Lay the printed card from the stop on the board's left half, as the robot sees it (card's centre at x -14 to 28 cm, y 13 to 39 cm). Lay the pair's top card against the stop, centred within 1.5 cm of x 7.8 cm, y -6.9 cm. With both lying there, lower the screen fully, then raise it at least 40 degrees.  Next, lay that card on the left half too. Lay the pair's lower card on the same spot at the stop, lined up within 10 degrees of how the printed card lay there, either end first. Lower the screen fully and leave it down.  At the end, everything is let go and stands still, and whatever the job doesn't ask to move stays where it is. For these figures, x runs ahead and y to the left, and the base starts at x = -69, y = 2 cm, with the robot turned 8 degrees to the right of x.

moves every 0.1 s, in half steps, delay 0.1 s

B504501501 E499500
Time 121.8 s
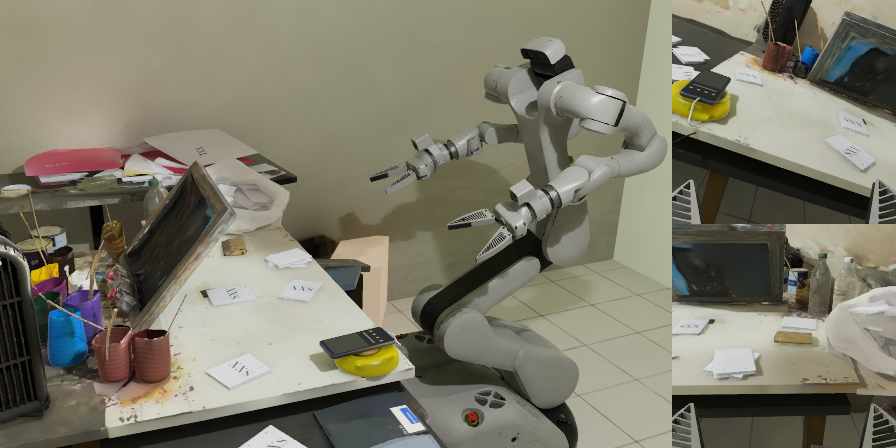C520 R526657780412535467464498593118e687619817 L574661661412537470457467584119e723617731 E500533

B509502501
B514503501
B518503500
B520504500
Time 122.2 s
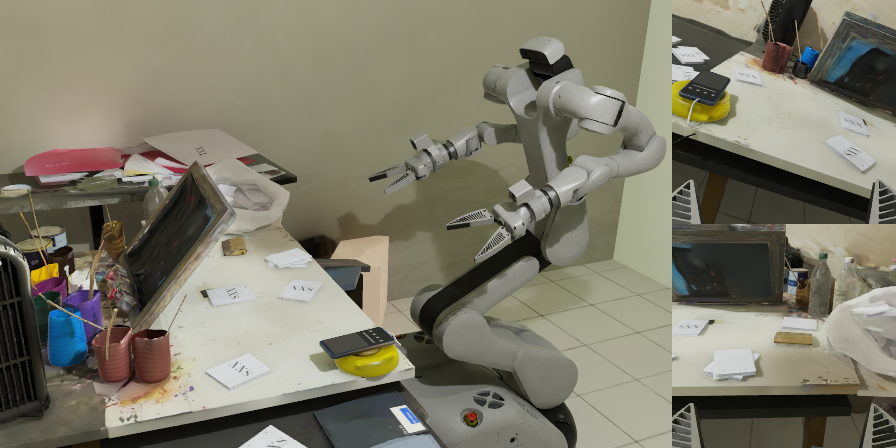C520 R525657779412536467464498593119e686619817 L572661660412537470457467584119e722617730 E500533

B520505500
B520505500
B520505500
B520505500
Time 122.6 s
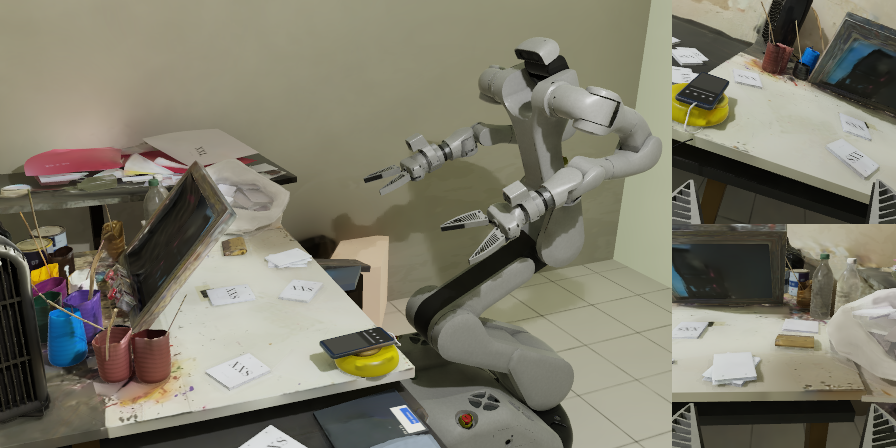C520 R521657777412536467464498593118e682619814 L568661658412537470457467584119e718617728 E500533

B520505500
B520505500
B520505501
B520505500
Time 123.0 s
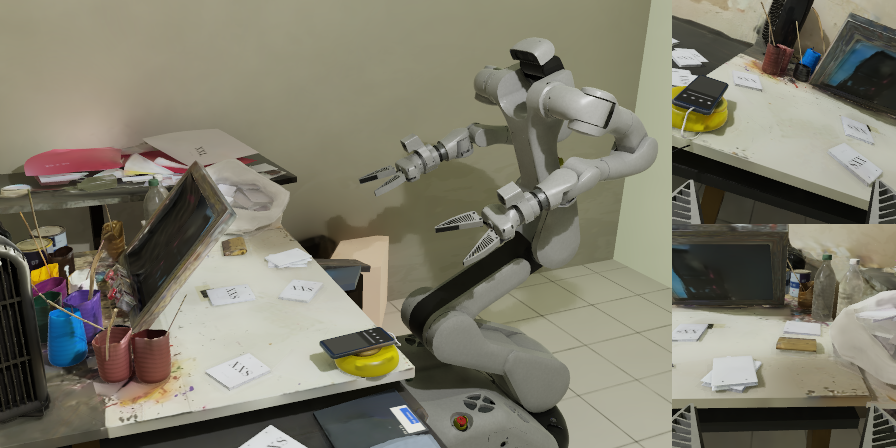C520 R517657774412536467464498593118e678619812 L565661655412537470457467584119e714617726 E500533

B520505500
B520505500
B520505500
B520505501
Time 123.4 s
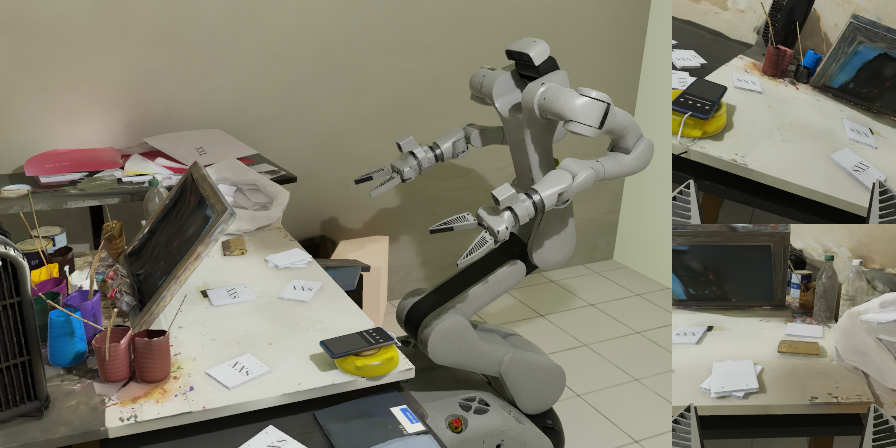C520 R513657772412536467464498593118e674619809 L561661653412537470457467584119e710617723 E500533

B521505500
B521505500
B521505500
B520505500
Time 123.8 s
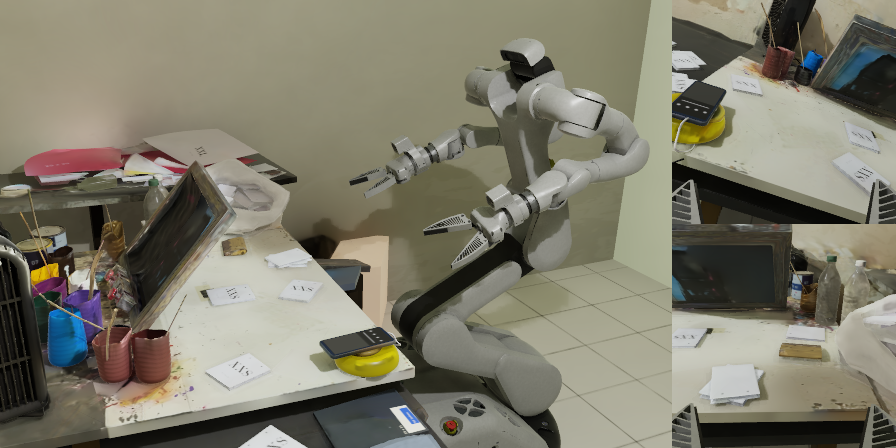C520 R509657769412536467464498593118e670619807 L557661650412537470457467584119e706617720 E500533

B520506501
B520506500
B520506500
B520505500
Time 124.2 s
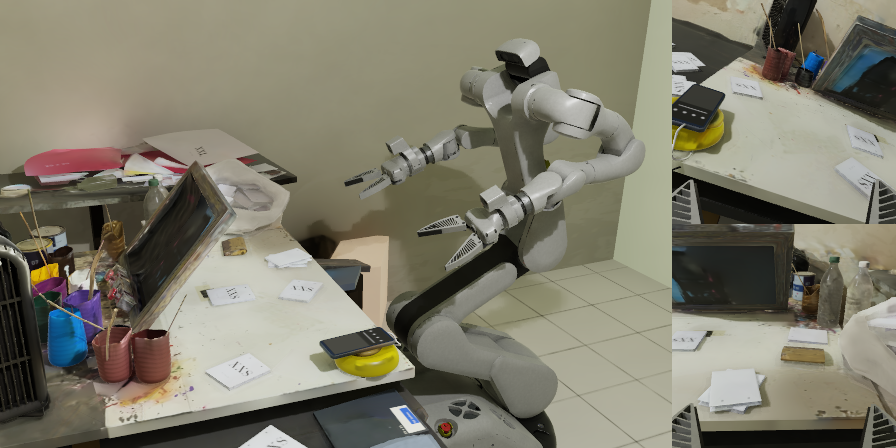C520 R505657766412536467464498593118e666619804 L553661647412537470457467584119e702617718 E500533

B520505500
B520505500
B520505500
B516504501
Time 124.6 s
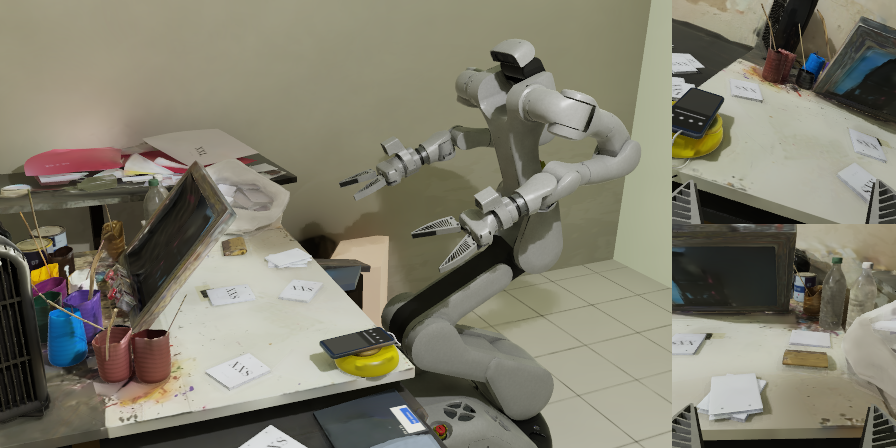C520 R501657764412536467464498593118e662619802 L549661645412537470457467584119e698617715 E500533

B511503501
B506502500
hold
hold
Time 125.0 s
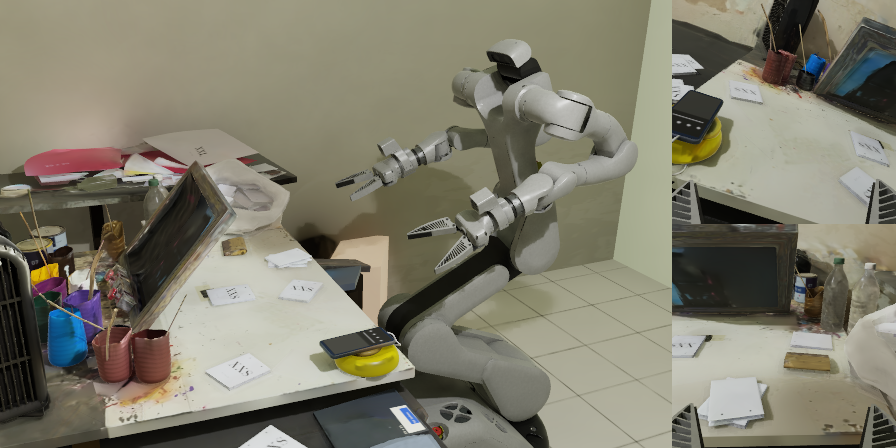C520 R498657762412536467464498593118e659619800 L546661643412537470457467584119e695618713 E500533

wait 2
R486508497 L471506497495504496500
R472514494501498498500 L443514493490506492500
R466518493501496496500 L424510492486508492500e461602408
R476510495 L448504495491506496500e479564421
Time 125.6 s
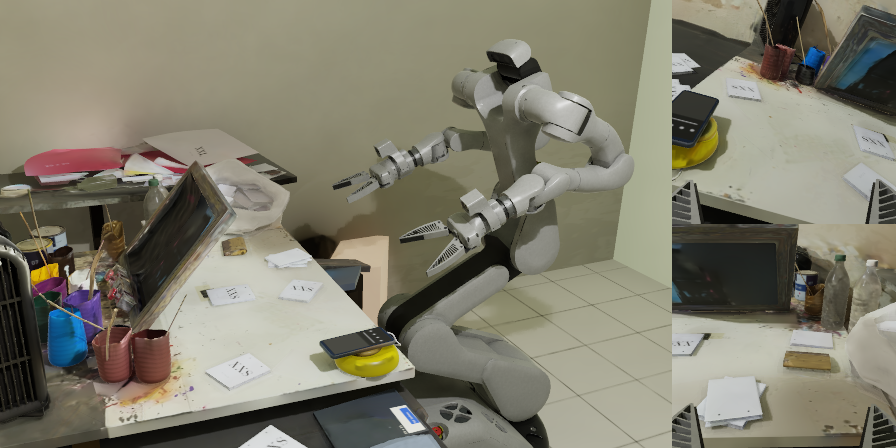C520 R495659762413537467464498593118e656624800 L540663642413539470457472586119e691627708 E500533

R476510495 L445504502491508496500
R472516494501498498500 L437514497488508493500
R467518491500496496500 L424512492486508492500
R477510493 L450506491491506496500
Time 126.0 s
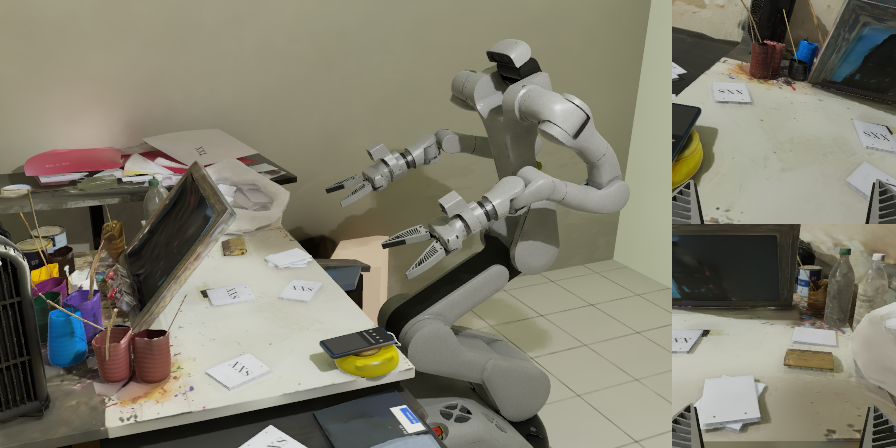C520 R490662761414538465462498592118e650633800 L528666642413541471461480590119e683641693 E500533

R474508494 L450504491491506496500
R470516495501498498500e459536512 L440514489488506491500
R466518493501496496500e450542513 L427512489487508490500
R476510495 L450504489489506496500
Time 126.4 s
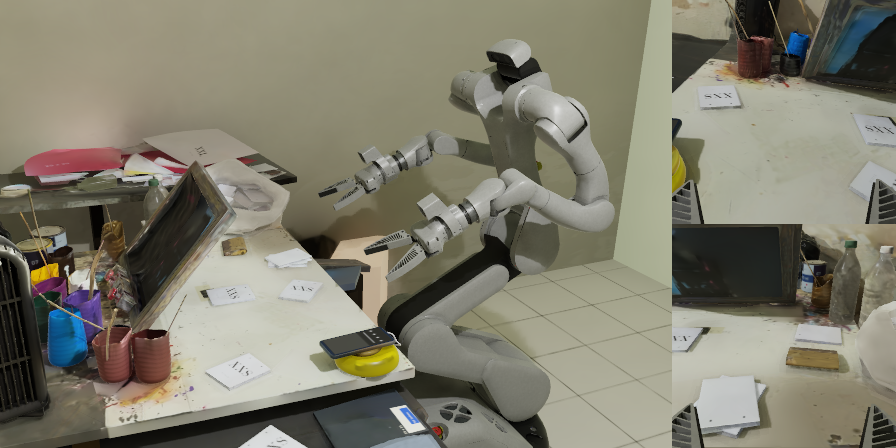C520 R485665760416540464460499592118e642640800 L517668641414543473464488593119e670651684 E500533

R476508495 L450504491489504496500
R471516493501498498500 L438514495490506492500
R466518493501496496500 L428514493488506491500
R476510495 L452506490491504496500
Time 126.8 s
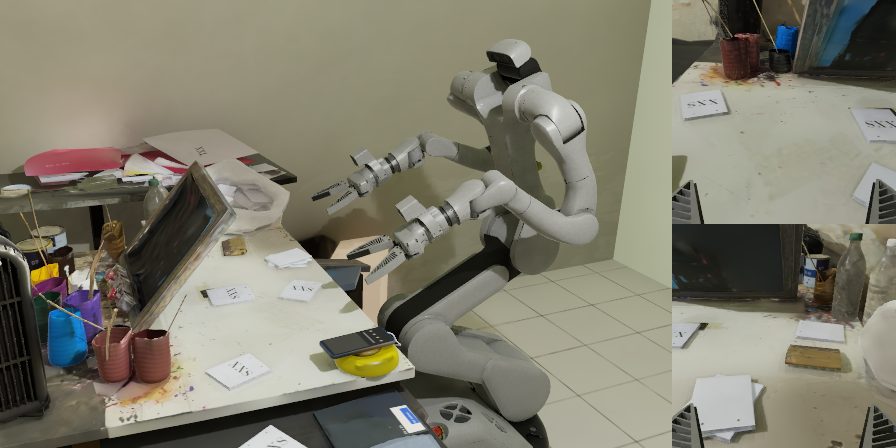C520 R479668758417541463459499591118e635646801 L505671640415546473468496595119e656656675 E500533

R476510495 L452506496493504495500e447508464
R472516494499498497500 L438514499494502493500
R467518491500496496500 L426514508494504493500
R476510495 L452508503495502496500
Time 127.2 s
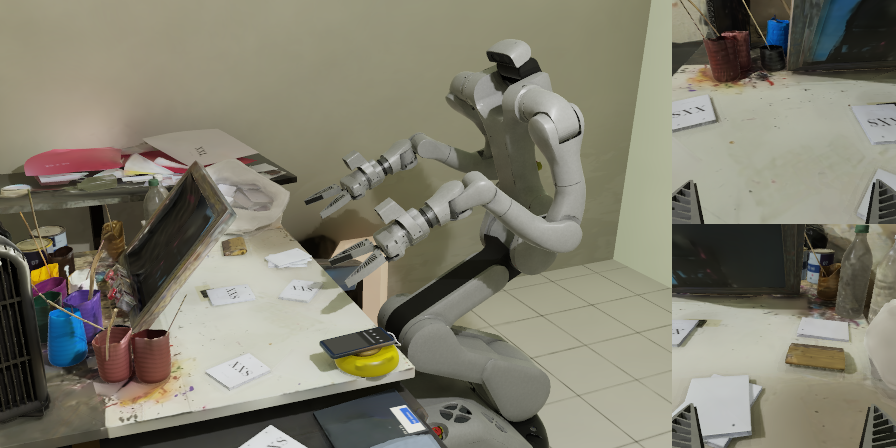C520 R474671757418543462457499590118e627650801 L494673640416548474471502596119e643659668 E500533

R478510491501498498495 L454508502495500496495
R475518486501496496495 L443516510497500492495
R472520483502496494500 L432518514498502493500
R482512485 L455508506
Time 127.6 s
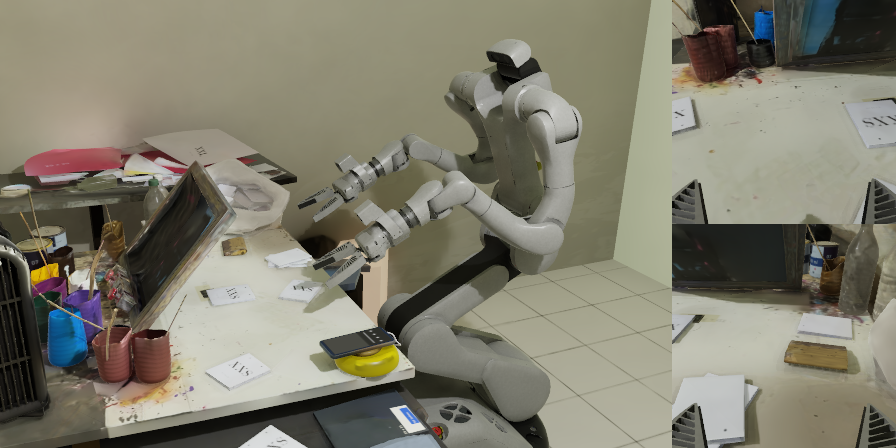C520 R469674756420545461456499590113e620654801 L483677643418551474472505596114e630659666 E500533

R484512481501496496500 L455510510500498496500
R483522476502494494500 L443514521502496494500
R480524473503494493500 L433516528502498494500
R488514480501496496500 L457510516
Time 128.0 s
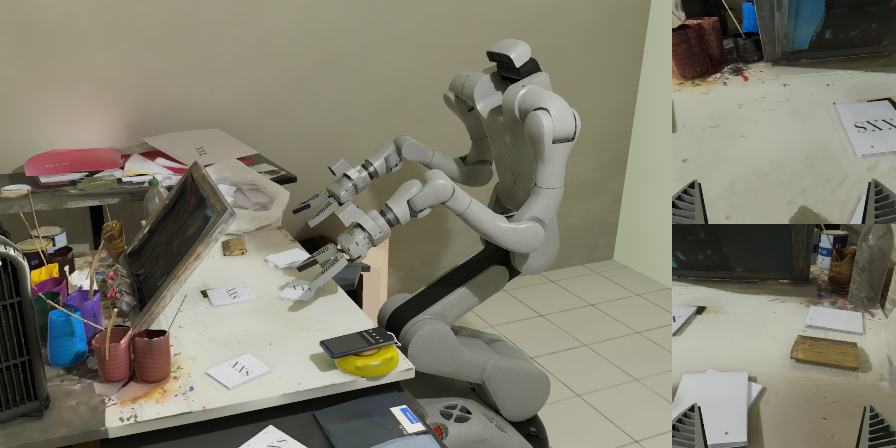C520 R466677753422548460454499589113e613656801 L473680647420554473472505596114e618659668 E500533

R492512477501496496500 L457508517503496499500
R495518470503496493500 L444512523503494497500
R491520469504496491500 L433516534504496495500e430482514
R492512482502496494500 L454506519e455486500
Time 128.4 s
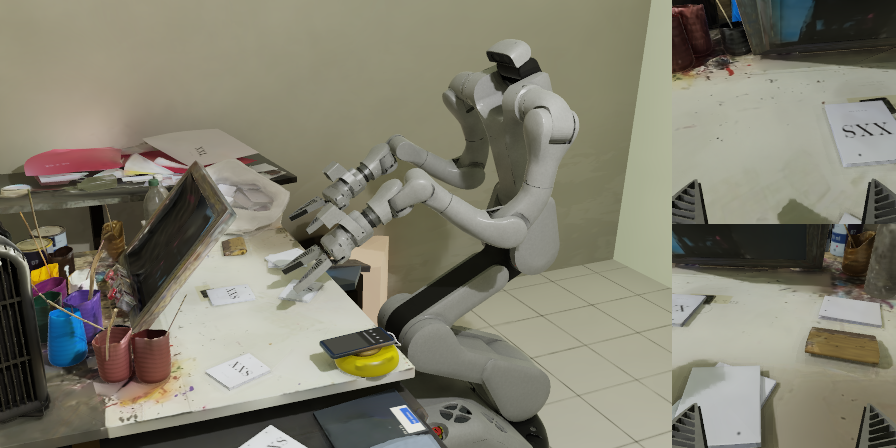C520 R464681747426552458451500587113e606658800 L463684651423557472469505595114e608657671 E500533

R495512481504496495500 L453504521503500499500
R502518468505496493500 L443512530503498497500
R500518466505496493500 L434516539506498496500
R498512482504496495500e474502505 L454506525
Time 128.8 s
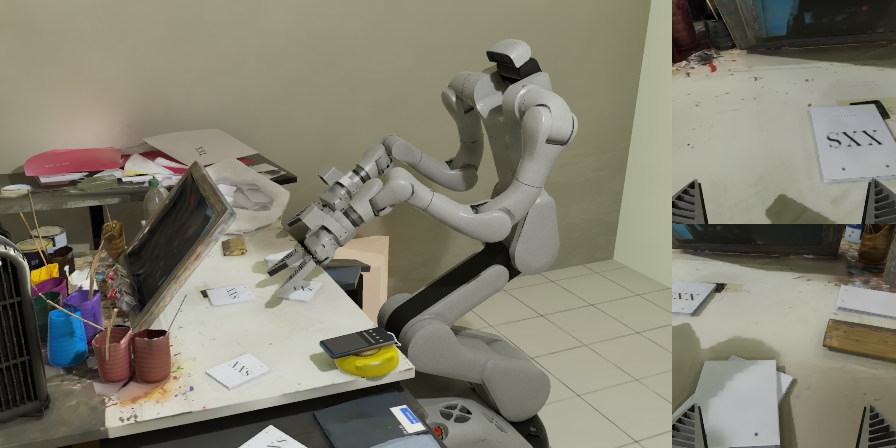C520 R464684742429556457448500586113e600659798 L453687656425560473468504595114e598653673 E500533

R498512482504496495500e473502504 L453504521503496499495
R501518475505496493500 L444512523503494497495
R503518469503496493500 L436512531504496495500e435458492
R502510477502496494500 L454504519e452466479
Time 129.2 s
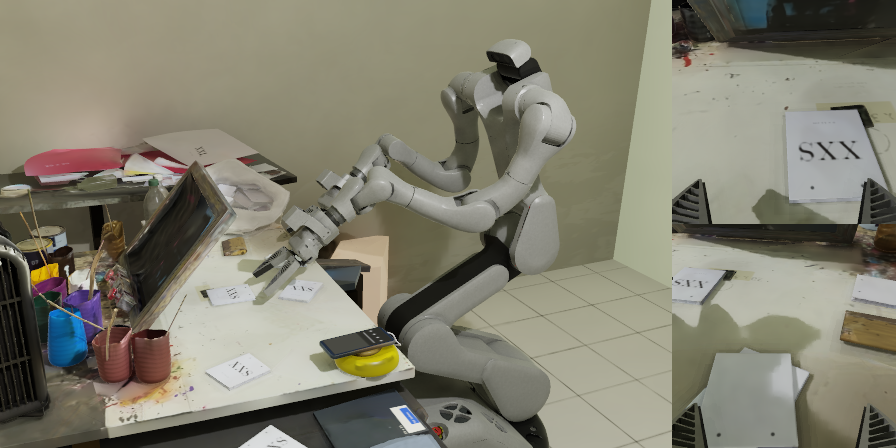C520 R464687737433560457446500584113e595660797 L444691662427563473466502594109e588648676 E500533

R501510481504498495495 L462500509500498500500
R503510482504498495495 L465504512503498499500
R502508484e480500501 L467504519
R501508487501498496500e483500504 L471502514503498499500e467470485
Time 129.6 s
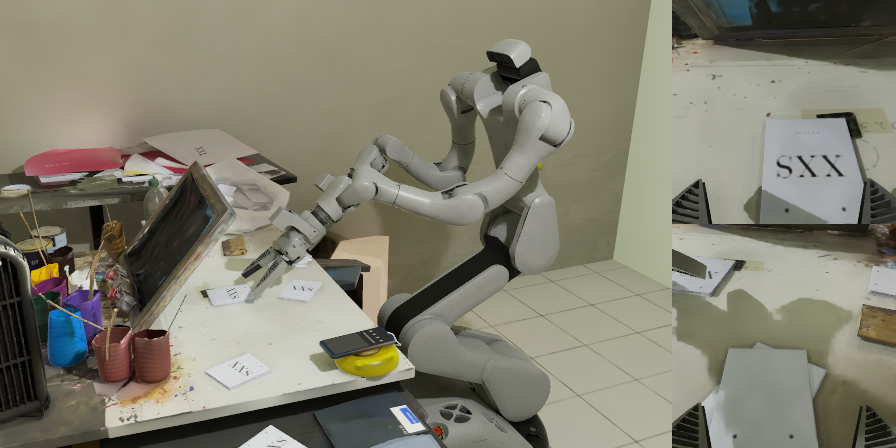C520 R465689733435563457445500583108e591660795 L437693664429565472465502594109e580642674 E500533

R499508491 L476502512e471472480
R500506489 L479500498
R504506491501498498500 L485500501
R500504494 L486502508503500499500
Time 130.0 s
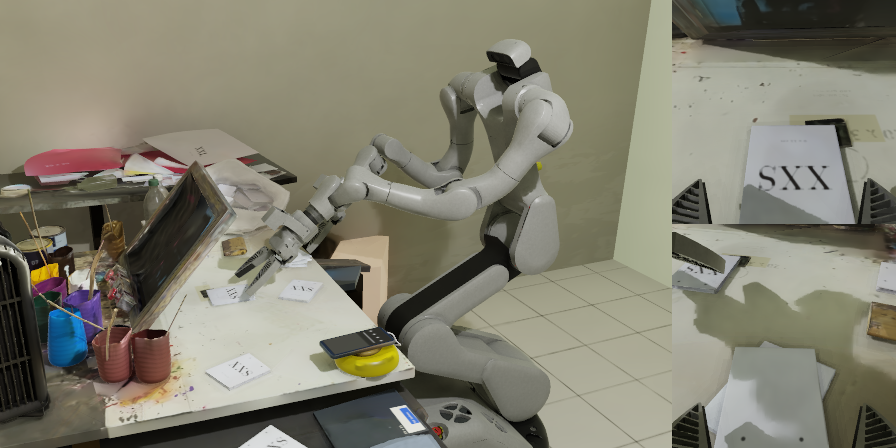C520 R465690731437564457444500583108e589660795 L432694666430565472464501593109e575637672 E500533

R500506494503498499500 L487500510e482480486
R502506494 L486498508e482480485
R501506496 L487500495
R501504498e486498508 L492500499
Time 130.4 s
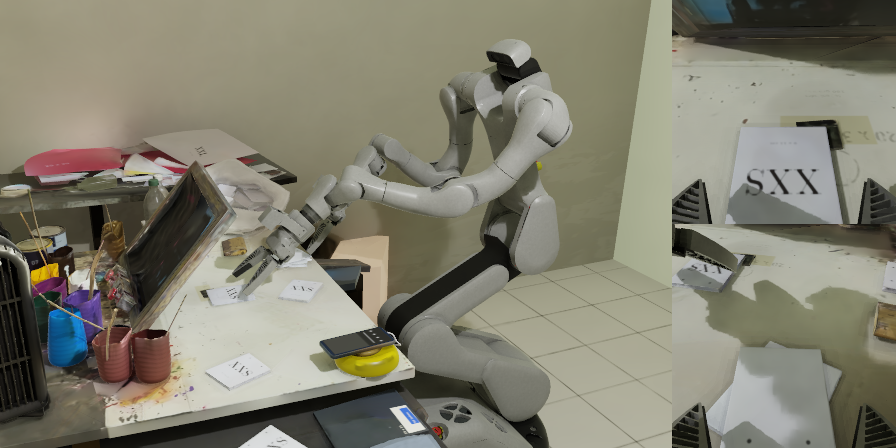C520 R465690730438565457443500582108e588660795 L430694668430566473464500593109e572635670 E500533

Re486498508 L497500503
R497500503 L496498505e493492495
L496500505e493492495
L498498495
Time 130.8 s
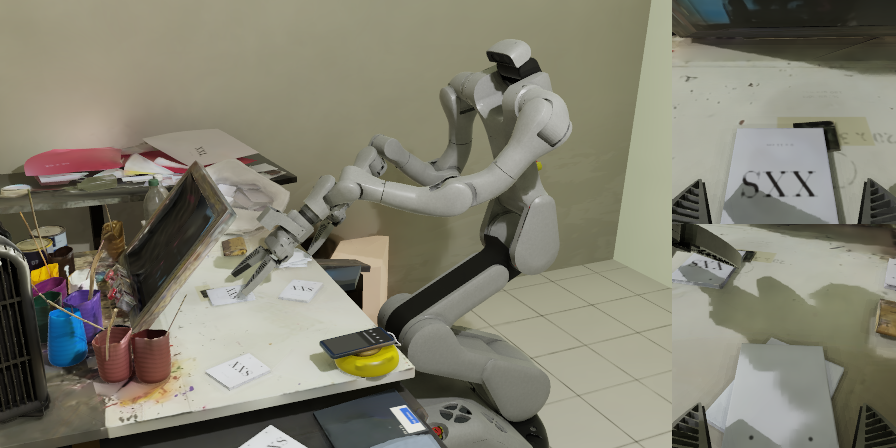C520 R466691730438565457443500582108e587660796 L430694669430566473464500593109e572634669 E500533

hold
hold
hold
hold
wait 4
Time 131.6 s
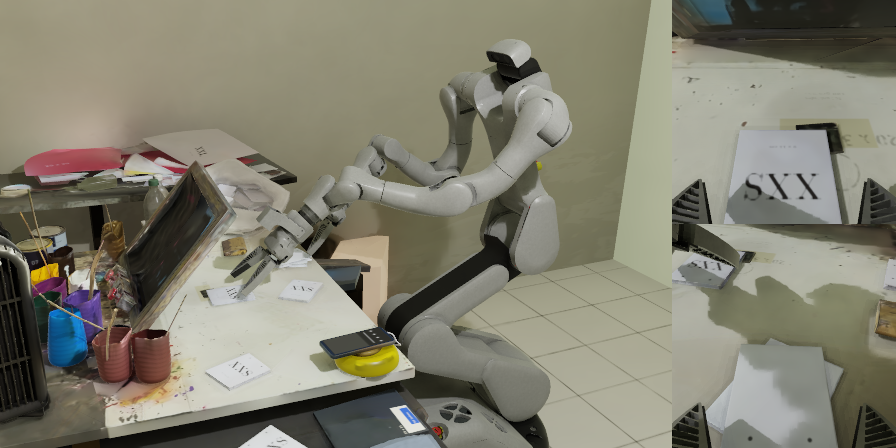C520 R465691730438565457443500582108e587660796 L429694668430566473464500593109e571633669 E500533

R498502499501500496500 L496504499501498496500
R495502496502502494500 L493506497503498493500
R495502496504502495500 L490502498504500491500
R497502497 L492498499503500493500
R494504504506500496500e462492526 L494502500502502494500
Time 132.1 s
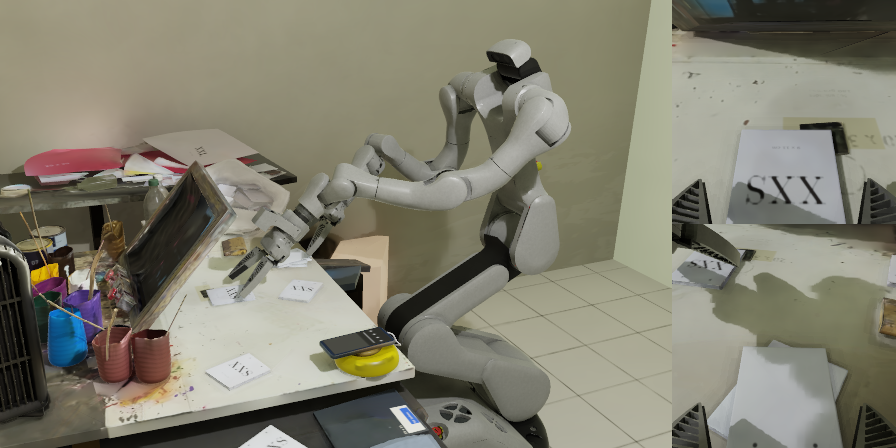C520 R465691729439567458444501583108e582660796 L428695667433570473463500593109e567628668 E500533

R499506497505500493500e456490526 L493506502503502493500e476462484
R489504506506502496500 L494508500503500493500e472454483
R493504502 L491498486
R498506495503500497500 L492500486501500498500
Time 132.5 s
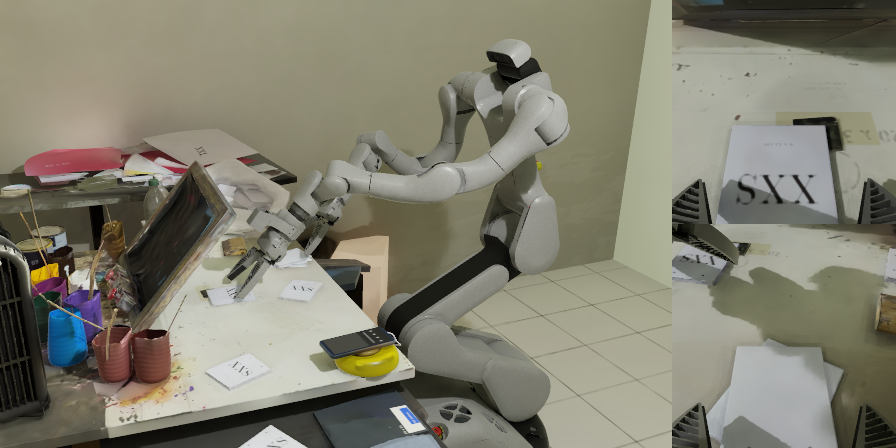C520 R463691729441570460445501583108e576658800 L427696668436573475464500593109e563621667 E500533

R500508494504500495500e467492508 L491506495501500496500
R495506496506500496500e462490509 L491506495
R491502501 L492500499501500498500
R493502497503500497500 L494502500e486472497
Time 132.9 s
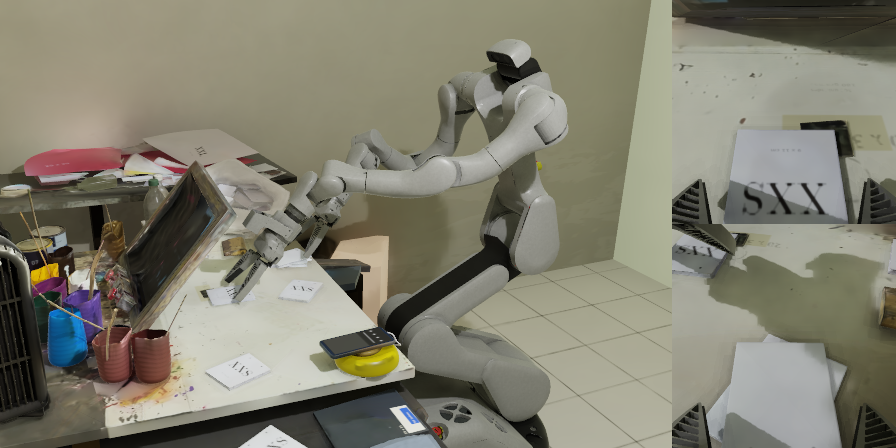C520 R463693728442572462445500584108e571657801 L426698666438574475463501593109e560616666 E500533

R495508492 L492504499
R495508492e475490514 L492504488
R497510492501500496500e475488520 L493504495
R491506501 L496500500
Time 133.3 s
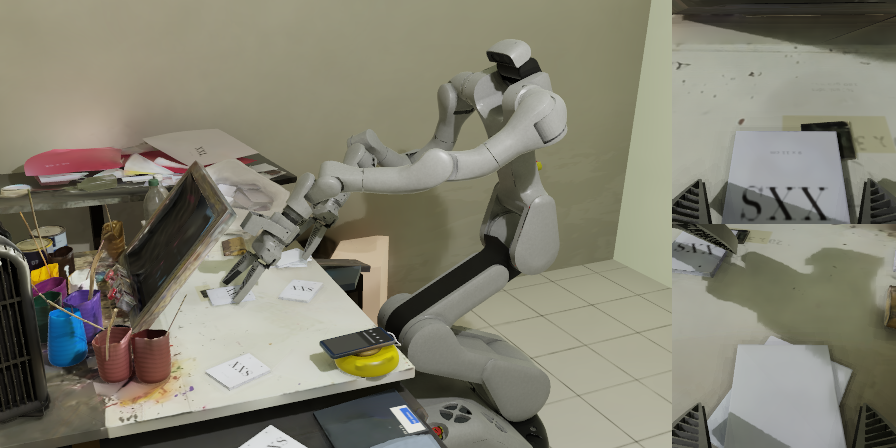C520 R462694727444574463445501584108e568656802 L425699665438575475463500593109e558611666 E500533

R493500502 L498502499
Re485488527 L498508499e492482503
R503502497e484484535 L498510499e492478505
R496500505 L497506490
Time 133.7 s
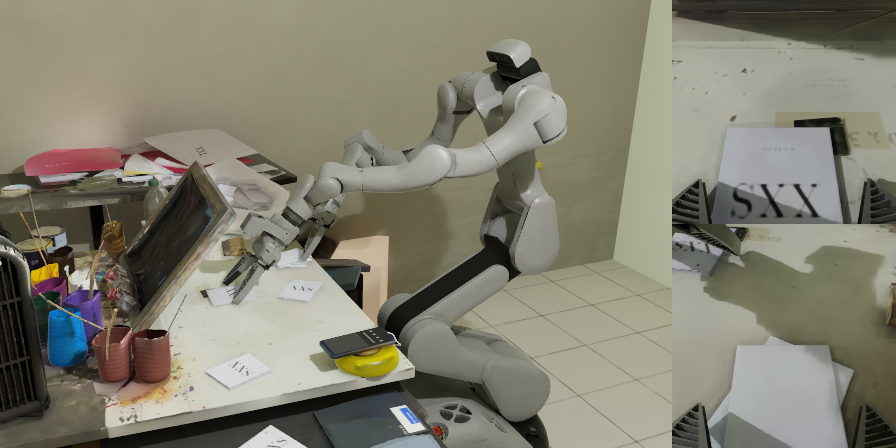C520 R461695726444574463446501584108e565654805 L424700666438575476464500593109e556608667 E500533

L501510498
R500500500 L500500500
R500500500 L500500500
hold
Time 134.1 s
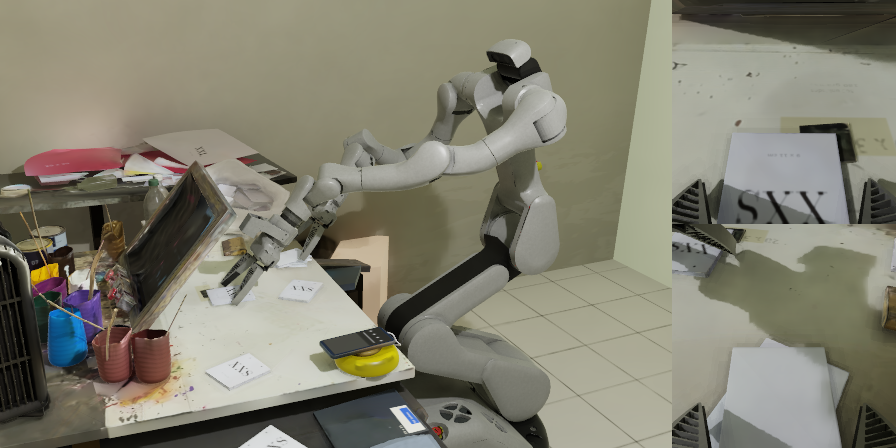C520 R461694727444574463446501584108e564653806 L423700665438574475463500593109e556606667 E500533

hold
hold
Le503510497
Le503510497
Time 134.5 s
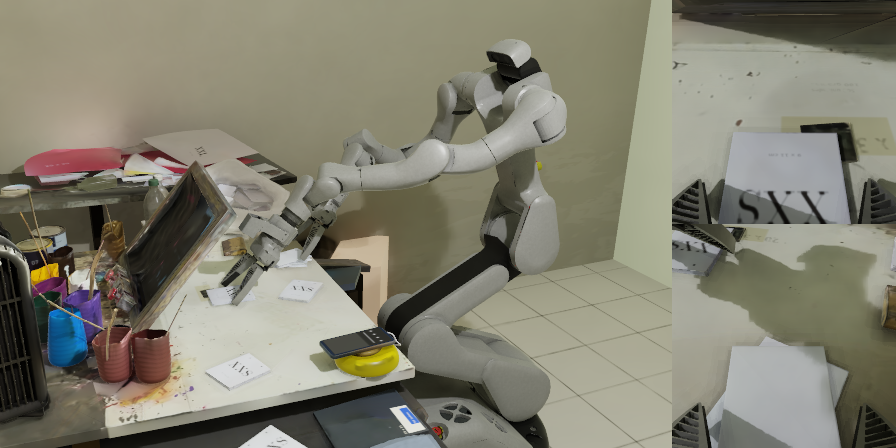C520 R461694727444574463446500584108e564653807 L423700665438574475463500593109e555605668 E500533

R501506498 L505506510501500498495e504516500
R503510499 L503500499500500500495e506514496
R502512501502498501500e491484535 L505504510502502501494e505508493
R503512503e488480542 L501500486500498500494
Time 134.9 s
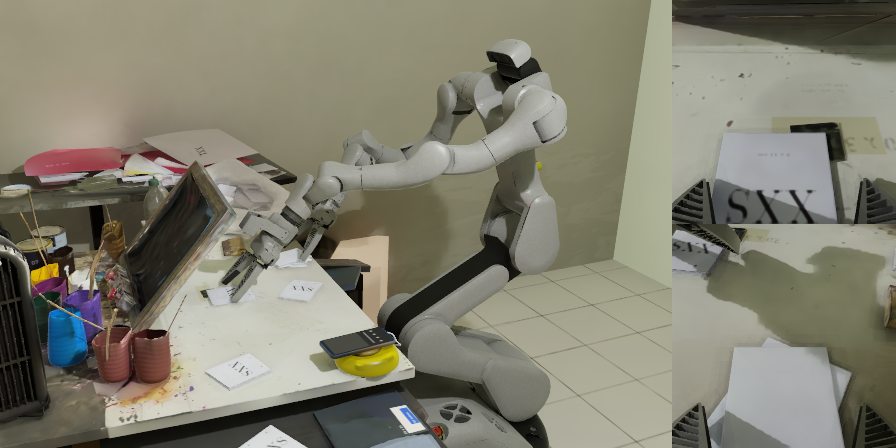C520 R462695726445574463445501584108e564653808 L423700667437574476464500593103e556607668 E500533

R494506510 L498496484500496500494
R500500500 L500500500500500500494
R500500500 L500500500500500500494
L500502500500500500494
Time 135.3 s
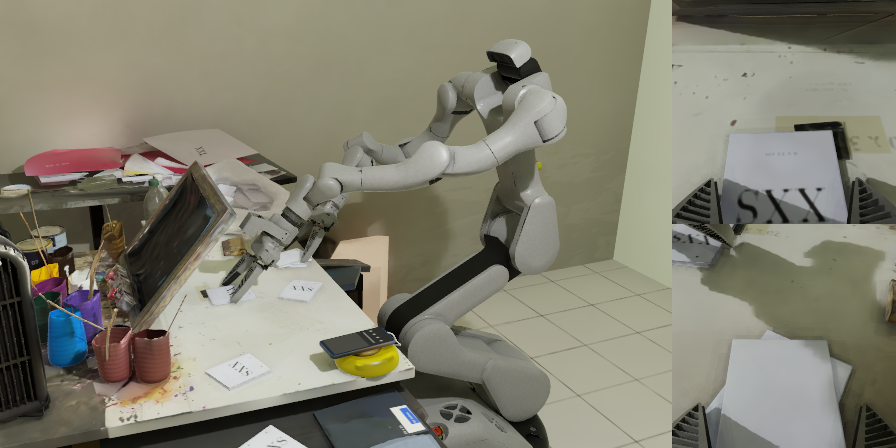C520 R461697727444575464445500584108e562651812 L423700667437574476464501593092e556606667 E500533

L501500498500498500494
L503498497500498500494
L503498497500498500494
L502500501503500499495e501502496
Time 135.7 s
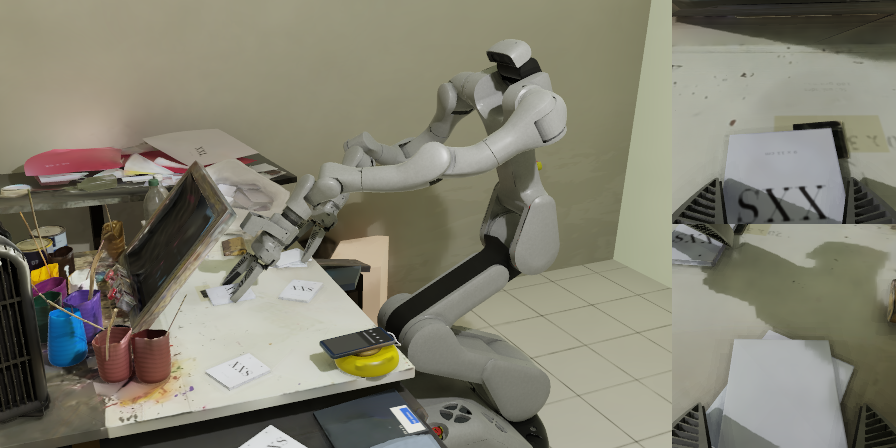C520 R462697726444575463445500583108e562651813 L424700667437574475464501593087e556607667 E500533

R500502500 L499498502503500499495
R500506500 L500498500500500500507
R499508502
R502512501e495488519
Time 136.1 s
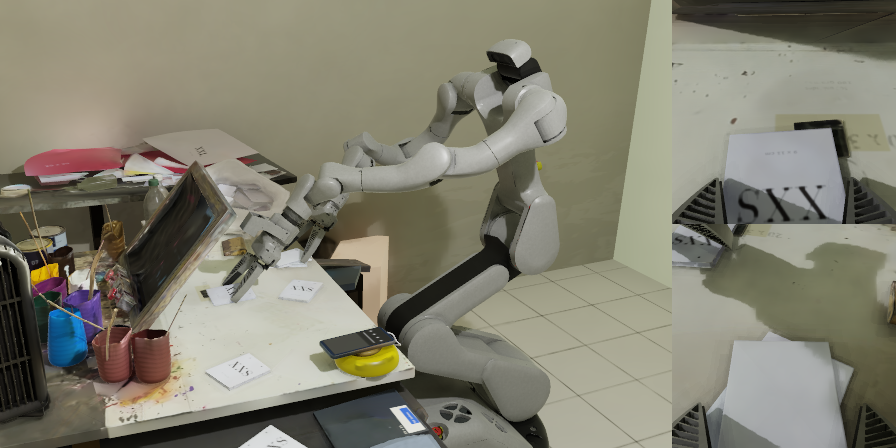C520 R461696726444574463445500583108e562650813 L424700667438574476464500593087e556607667 E500533

R502514501e493488523
R499510504
R500500500
R500500500
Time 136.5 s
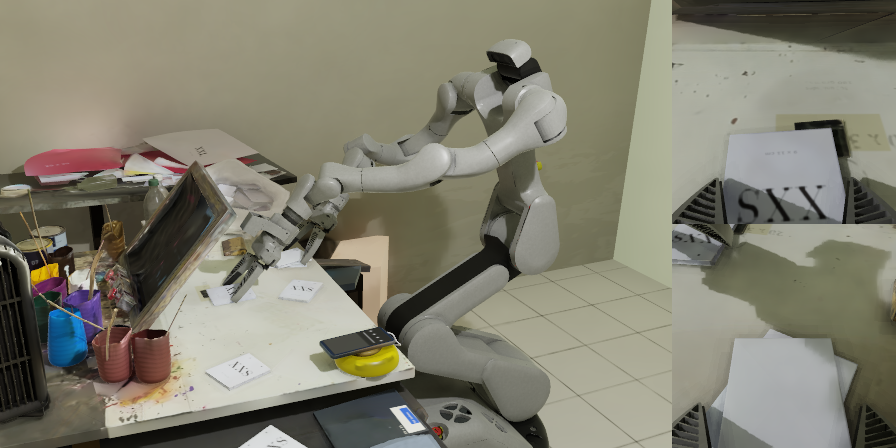C520 R461698726444574463445500583108e562649815 L424700667438574476464501593087e556607666 E500533

hold
R503504499
R504504500
R505504498
R505504498
R503500499
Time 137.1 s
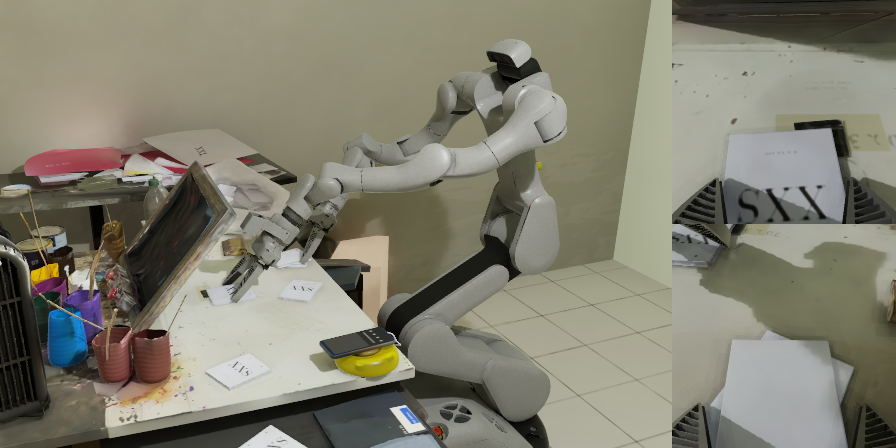C520 R461697726444574463445500584108e561649815 L424700667438574476464501593087e556607667 E500533

R503496499
R500494500500500500495
R498494499499500502495e499496508
R497496501499500502494e499496508
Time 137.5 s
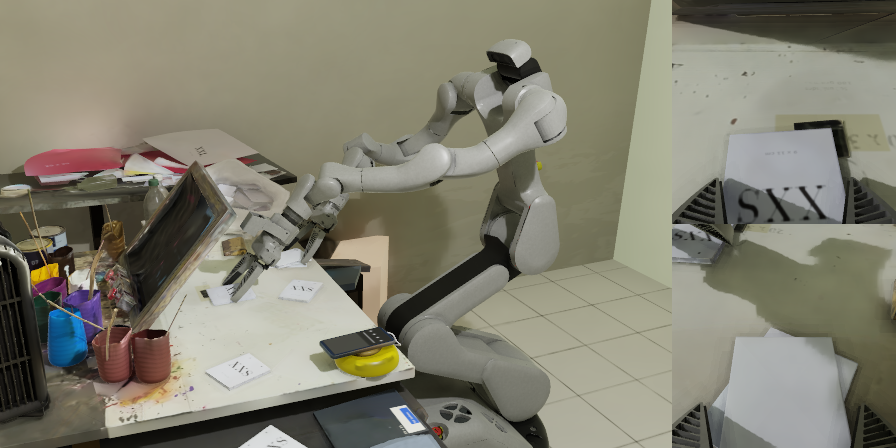C520 R462697726445575463445500583105e561649815 L424700667438574476464501593086e556607667 E500533

R497496501499500502494
R498498499498500499494
R498498499498500499494
R497498501500500500494
